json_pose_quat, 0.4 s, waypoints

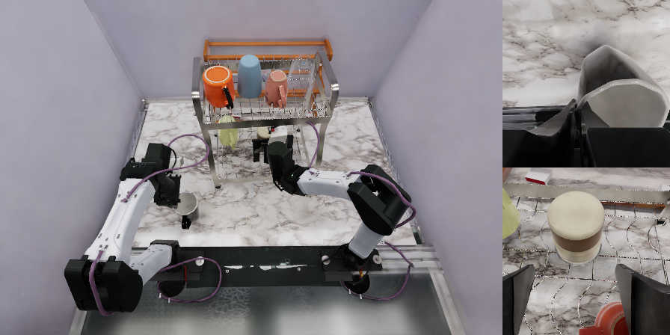R 395 -32 128, 95 12 -27, 14 -99 2, 87. L 170 294 116, 21 -2 -98, -1 -100 2, 7. Camera -113 42 855, 49 -1 -87, -1 -100 0
{"right": {"position": [0.395, -0.032, 0.128], "rotation": [0.033, -0.795, -0.060, -0.602], "gripper": 0.087}, "left": {"position": [0.170, 0.294, 0.116], "rotation": [0.010, 0.995, -0.006, 0.104], "gripper": 0.007}}

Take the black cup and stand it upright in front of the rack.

{"right": {"gripper": 0.088}, "left": {"position": [0.179, 0.292, 0.106], "rotation": [0.016, 0.992, -0.013, 0.125], "gripper": 0.000}}
